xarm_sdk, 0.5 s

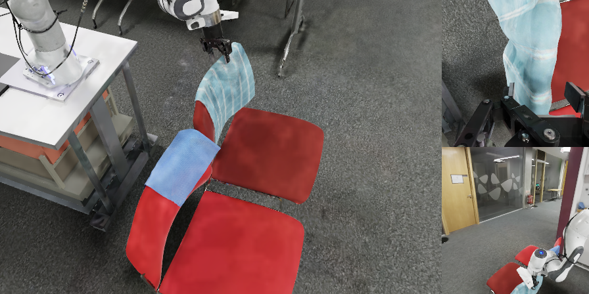R 541 288 763, 27 -8 -96, 93 -23 29, 70. Camera 938 -782 1705, -21 56 -80, 94 35 0
arm.set_servo_cartesian([541.0, 287.7, 763.2, 163.4, 0.8, 75.6])
arm.set_gripper_position(677)

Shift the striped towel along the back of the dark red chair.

arm.set_servo_cartesian([549.6, 287.8, 748.3, 162.9, -0.1, 77.4])
